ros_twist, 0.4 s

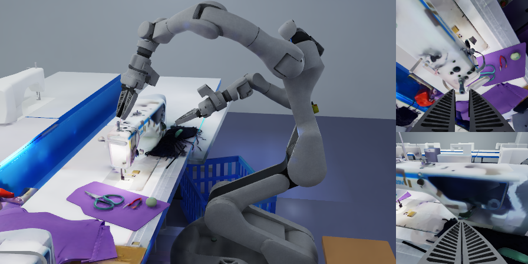R 472 -151 144, 86 18 -47, 20 -98 -1, 0. L 631 183 278, 31 33 -89, -74 68 -1, 27. Camera 110 1778 810, 13 -93 -34, -99 -14 0

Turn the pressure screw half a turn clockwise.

right_twist: {linear: {x: 0.000, y: 0.000, z: 0.000}, angular: {x: 0.00, y: 0.00, z: 0.00}}
right_gripper: {position: 0.000}
left_twist: {linear: {x: 0.016, y: 0.023, z: -0.052}, angular: {x: 0.00, y: 0.00, z: 0.01}}
left_gripper: {position: 0.028}
